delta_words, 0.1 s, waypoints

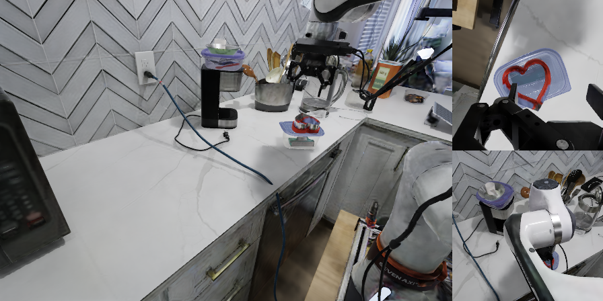R 286 235 766, 0 100 -2, -94 0 34, 82. Camera 458, 3 53 85, 100 -5 0

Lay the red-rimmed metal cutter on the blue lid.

R right 7 near 4 tipnear 1 tipright 2 open 6
